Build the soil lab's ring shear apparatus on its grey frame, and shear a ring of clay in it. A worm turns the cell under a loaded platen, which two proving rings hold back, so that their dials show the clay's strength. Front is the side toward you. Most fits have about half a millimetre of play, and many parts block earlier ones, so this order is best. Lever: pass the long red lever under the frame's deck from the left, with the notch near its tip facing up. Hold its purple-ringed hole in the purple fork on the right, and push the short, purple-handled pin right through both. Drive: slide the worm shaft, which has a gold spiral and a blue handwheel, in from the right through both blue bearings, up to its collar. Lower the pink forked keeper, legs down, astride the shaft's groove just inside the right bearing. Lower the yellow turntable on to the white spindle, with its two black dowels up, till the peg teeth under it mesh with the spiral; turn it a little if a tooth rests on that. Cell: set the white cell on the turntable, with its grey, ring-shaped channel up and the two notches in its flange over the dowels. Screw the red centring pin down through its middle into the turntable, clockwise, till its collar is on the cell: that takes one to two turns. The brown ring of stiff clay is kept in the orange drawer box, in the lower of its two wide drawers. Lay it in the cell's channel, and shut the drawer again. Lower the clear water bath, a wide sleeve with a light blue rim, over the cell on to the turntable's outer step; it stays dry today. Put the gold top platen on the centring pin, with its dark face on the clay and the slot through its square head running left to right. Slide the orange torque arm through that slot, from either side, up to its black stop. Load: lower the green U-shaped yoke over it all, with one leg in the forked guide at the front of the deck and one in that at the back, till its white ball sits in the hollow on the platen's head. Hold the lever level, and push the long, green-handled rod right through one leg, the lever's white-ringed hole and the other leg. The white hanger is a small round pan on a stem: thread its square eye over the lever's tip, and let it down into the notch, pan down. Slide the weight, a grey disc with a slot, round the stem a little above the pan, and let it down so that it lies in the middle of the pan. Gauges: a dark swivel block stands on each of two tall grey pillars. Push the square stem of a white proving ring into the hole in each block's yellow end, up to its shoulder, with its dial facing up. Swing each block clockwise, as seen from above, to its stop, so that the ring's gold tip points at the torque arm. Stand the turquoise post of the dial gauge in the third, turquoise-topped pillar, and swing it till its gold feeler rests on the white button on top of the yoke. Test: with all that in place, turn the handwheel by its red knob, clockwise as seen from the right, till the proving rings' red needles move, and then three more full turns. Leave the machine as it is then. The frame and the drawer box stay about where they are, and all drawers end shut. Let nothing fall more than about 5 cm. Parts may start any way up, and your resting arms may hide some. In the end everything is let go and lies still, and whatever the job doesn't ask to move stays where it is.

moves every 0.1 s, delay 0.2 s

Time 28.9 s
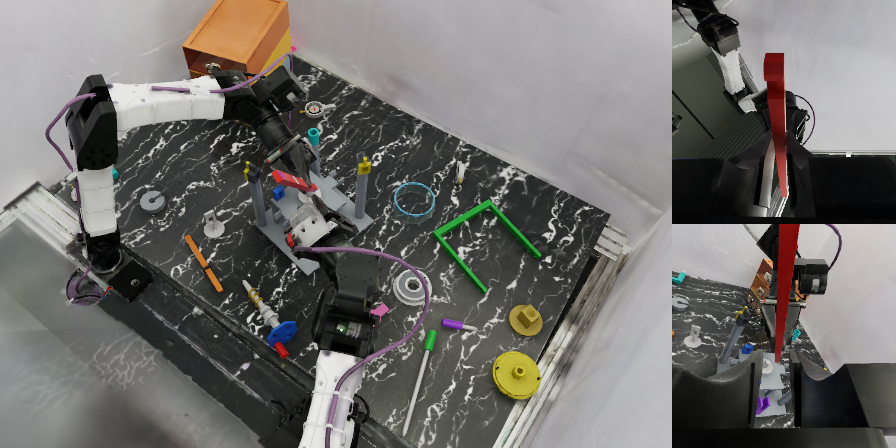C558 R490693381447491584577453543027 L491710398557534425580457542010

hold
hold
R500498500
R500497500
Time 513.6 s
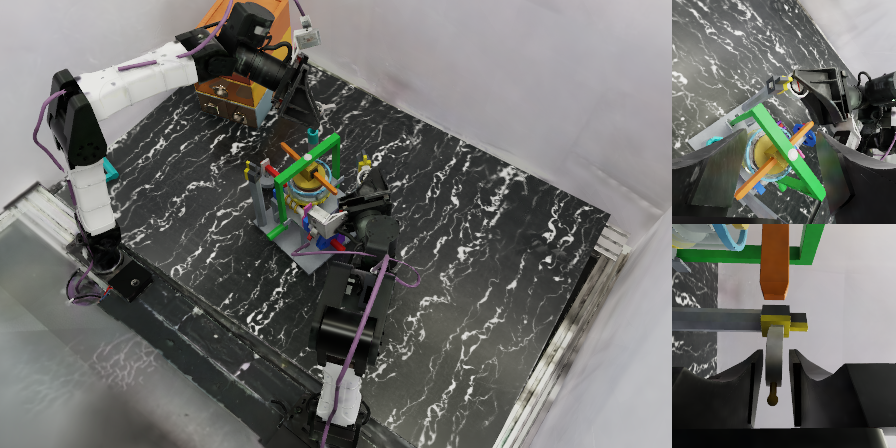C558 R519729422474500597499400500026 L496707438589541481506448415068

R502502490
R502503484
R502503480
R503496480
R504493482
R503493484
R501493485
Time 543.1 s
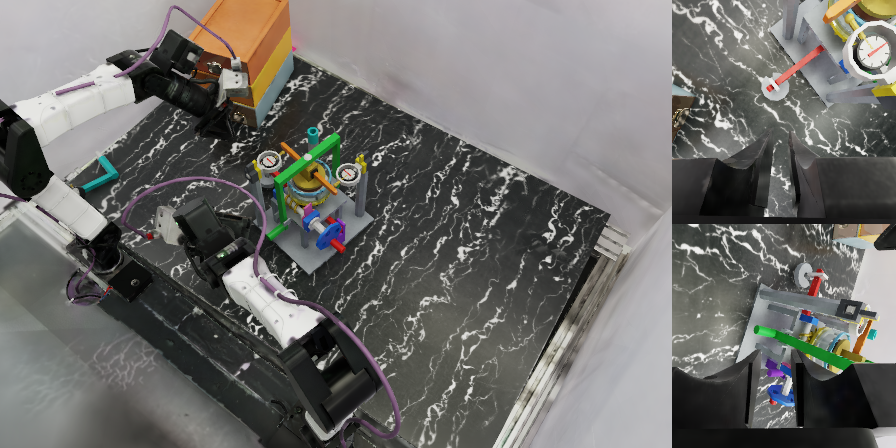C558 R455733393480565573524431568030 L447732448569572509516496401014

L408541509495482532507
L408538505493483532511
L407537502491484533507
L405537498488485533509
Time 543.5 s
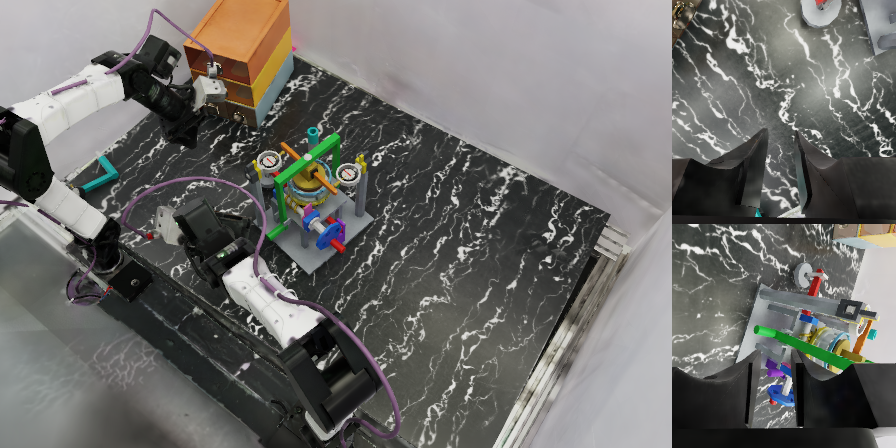C558 R455733393480565573524431568030 L424743454546587518538499408026

L404538494485486533505
L405536489482488532500
L406533486480489530500
L416528484480492526500
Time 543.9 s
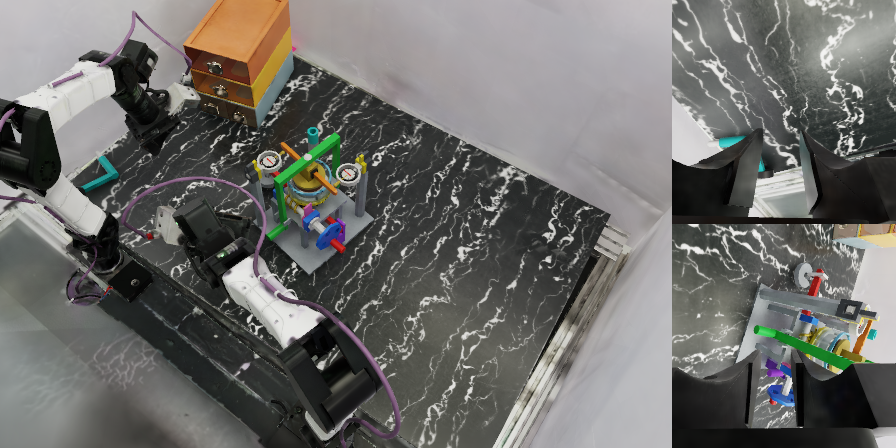C558 R455733393480565573524431568030 L399753457519597516555503417036

L424524481480494523500
L440517480482498518500
L452512480484500515500
L469506483488502511500
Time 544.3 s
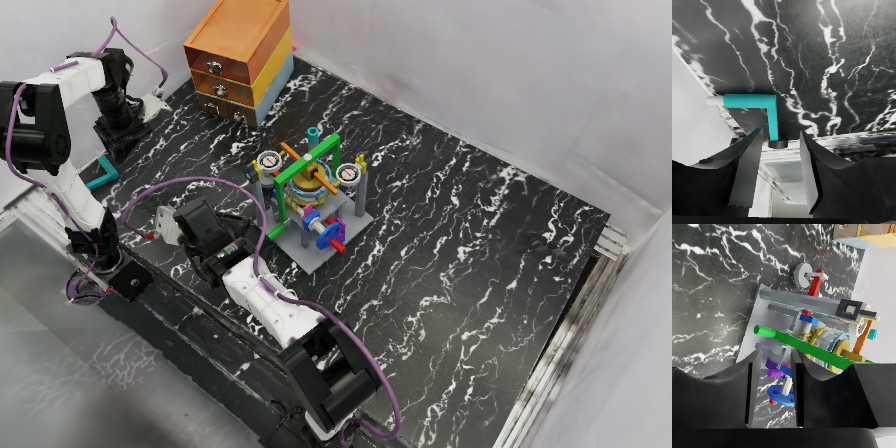C558 R455733393480565573524431568030 L377761456497600502566503425036

L480502485490503508500
L487500486492503505500
L489500486493503504500
L490500486493502504500
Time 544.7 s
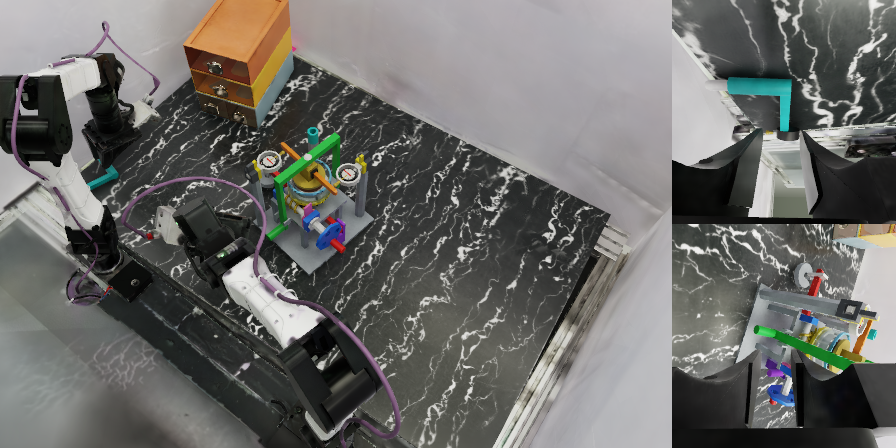C558 R455733393480565573524431568030 L370764455490599496567504426036

L490500486493502504500
L492500487493502504500
L494501489494501502500
L497501492496501501500
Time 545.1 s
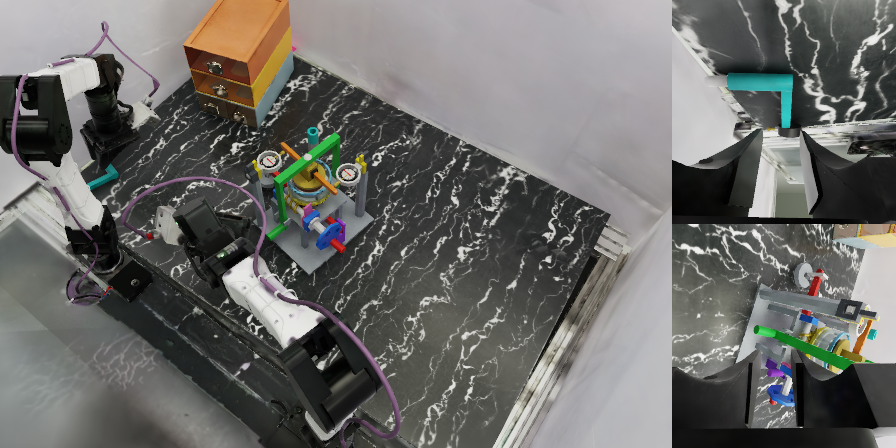C558 R455733393480565573524431568030 L368763454488599494566503425036

L499501495
L500500498
hold
L501499502
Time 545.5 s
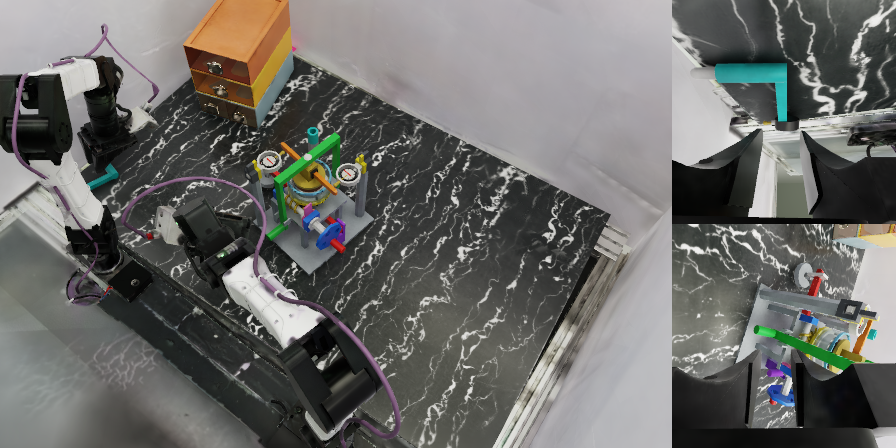C558 R455733393480565573524431568030 L367763452487599490565501424036

L501499502
L501499502
L501499502
L501499502
L501499502
L501499502
L501499502
L499509500500500500506
L496519499500500500506
L494528497500501501507
L493534497
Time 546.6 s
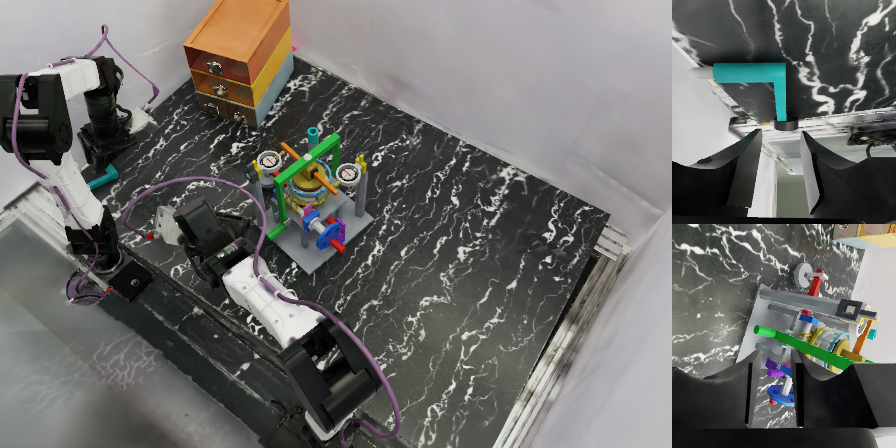C558 R455733393480565573524431568030 L367764451487598489565500424039

L494532501
L494528504
L494522506
L495519505
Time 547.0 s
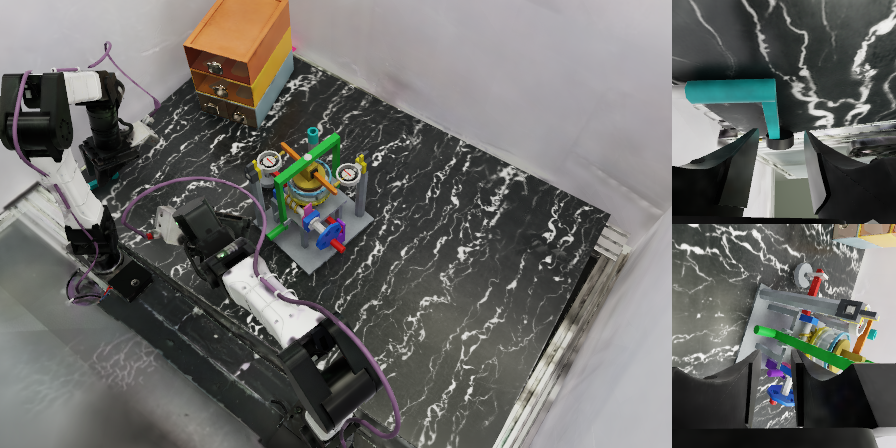C558 R455733393480565573524431568030 L366772448487598487565498424044

L496513505
L496509503
L497506503
L497505502
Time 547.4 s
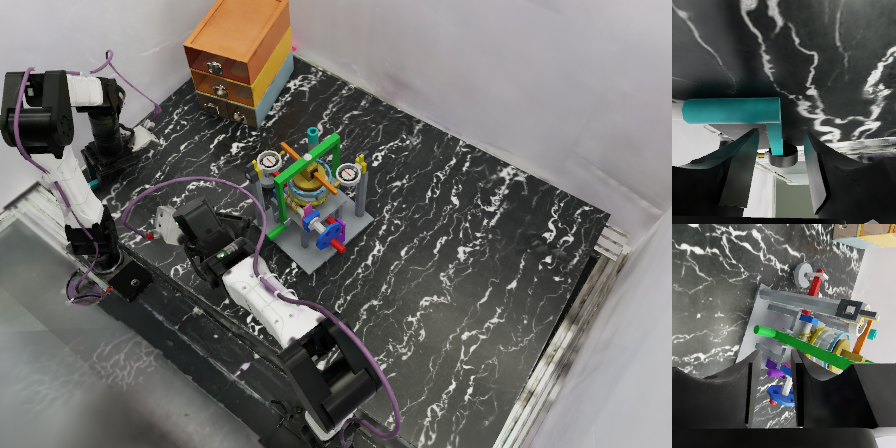C558 R455733393480565573524431568030 L365776449487598489564500424044

L497505500
L497505500
L497504499499500501460
L498503500499500500460
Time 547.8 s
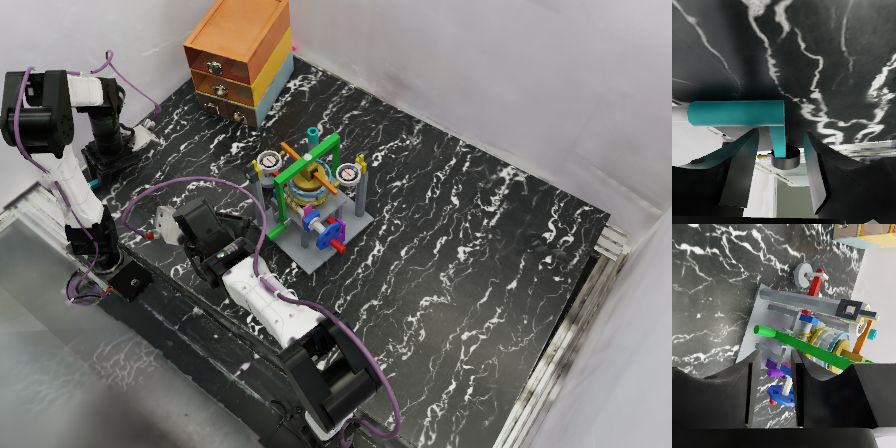C558 R455733393480565573524431568030 L365777450487599490564501423044

L499501500499500500467
L500501500500500500489
L500501500500500500489
L500501500500500500489
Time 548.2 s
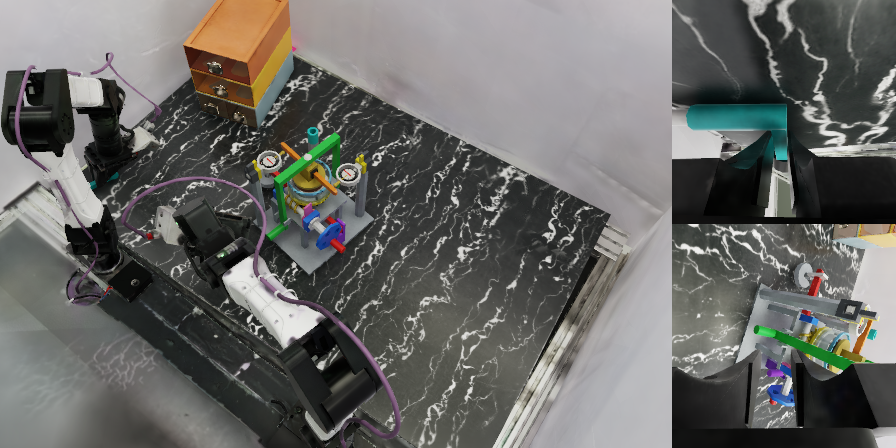C558 R455733393480565573524431568030 L365777450486598489564500423012

L500492500
L500483500
L500477500
L500471501
L500474502
L501478502
L501483501
L501486501
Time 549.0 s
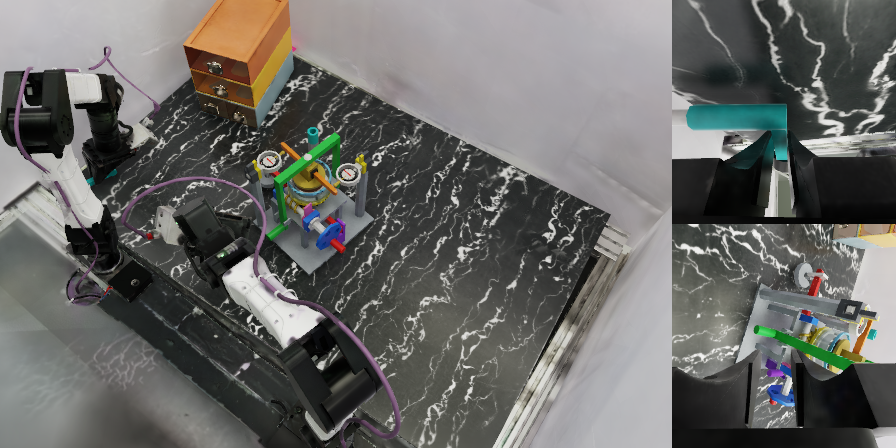C558 R455733393480565573524431568030 L364774450486598488564500423012

L500487503
L500487503
L500488504
L500491502
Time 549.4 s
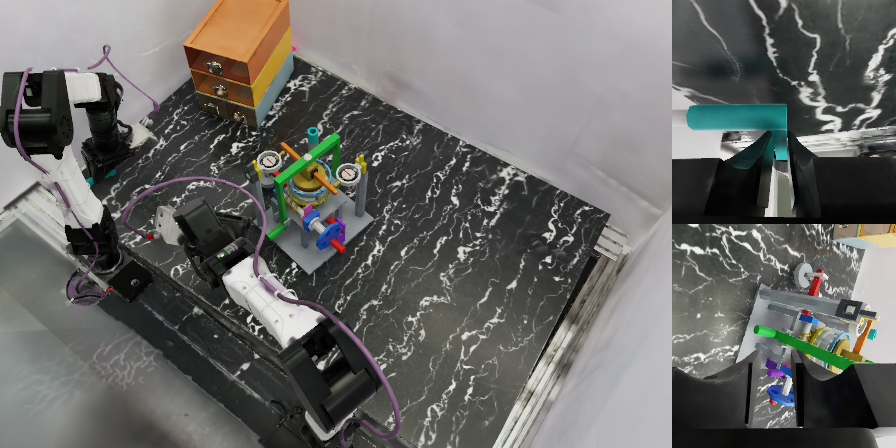C558 R455733393480565573524431568030 L364773449486598487564499423012

L501496500
hold
L501502499
L501502500
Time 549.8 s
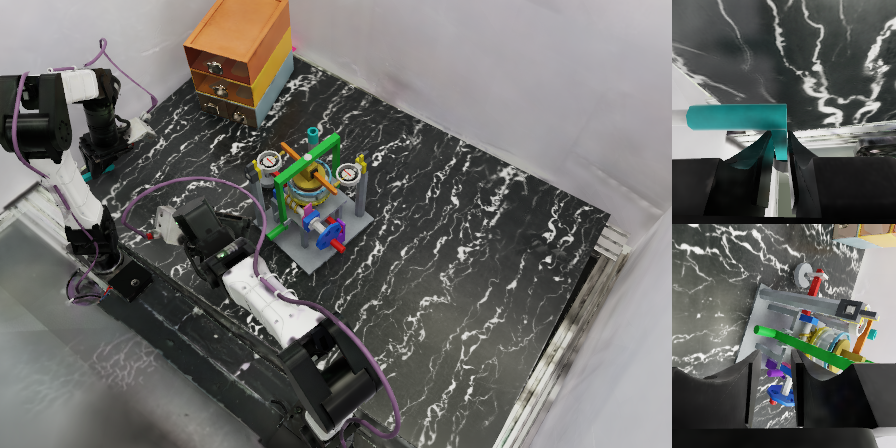C558 R455733393480565573524431568030 L364770450486598490564501423012

L500502500
L500502500
L501502500
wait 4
L506499497500500496490
L513496494501501493490
L526490490504501487490
L538484486507500482490
L556479487511496476490
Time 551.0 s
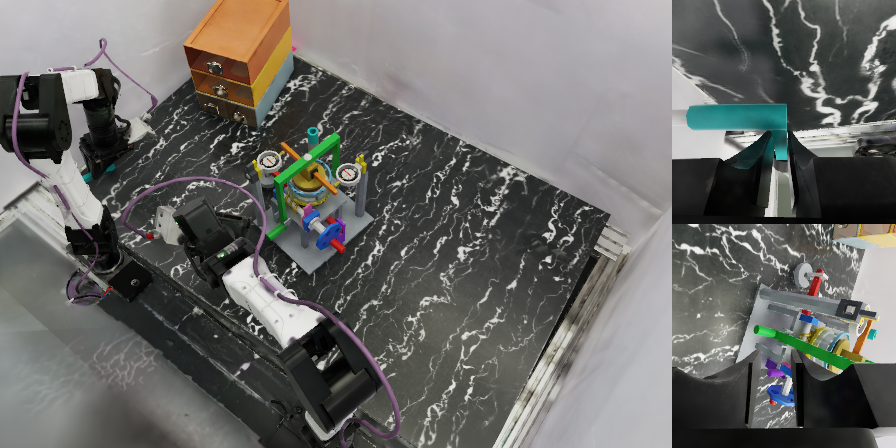C558 R455733393480565573524431568030 L365770450488599490564500423012

L570477490513492471490
L581477497513486467490
L586477502512480465490
L587474509509477464490
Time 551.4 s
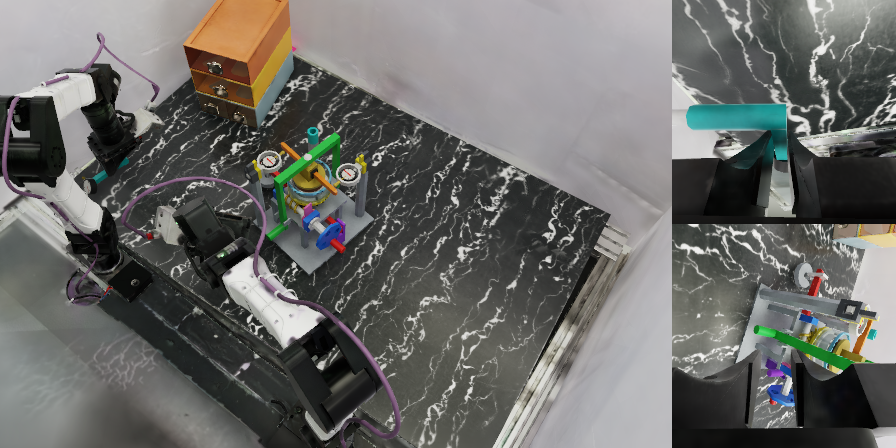C558 R455733393480565573524431568030 L379763448506600504565499424012

L587471516509475463490
L586465520506475462490
L585459523505476461490
L584451522503479460490
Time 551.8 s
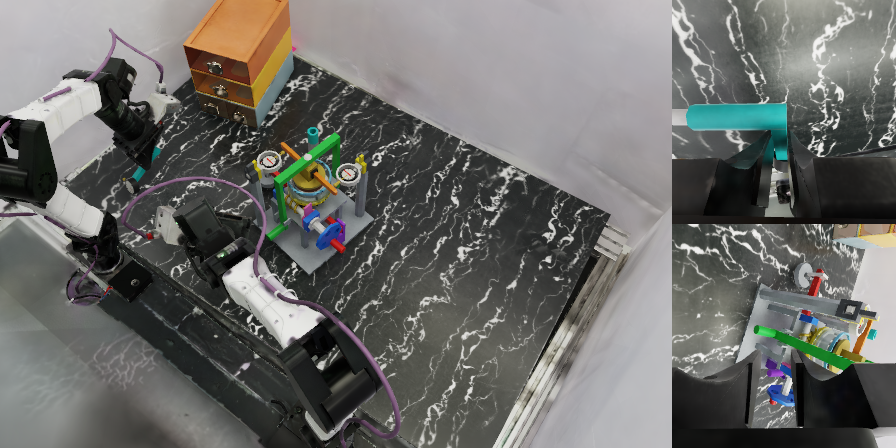C558 R455733393480565573524431568030 L401756449532593517576485436012

L584444523502481460490
L583435521501485460490
L582427519501488459490
L580421515499492459490
